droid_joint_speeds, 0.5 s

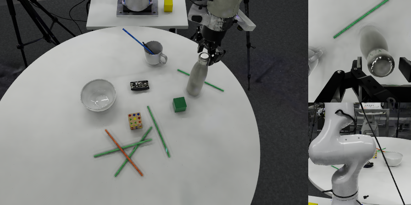R joints 25 22 0 -95 0 118 91, 599 282 244, -1 -1 -100, 91 42 -1, 64. Camera 1081 95 828, -45 0 -89, 1 100 -1

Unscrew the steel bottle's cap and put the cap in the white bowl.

[0.00, 0.01, 0.00, 0.00, 0.00, 0.00, 0.00, 0.72]
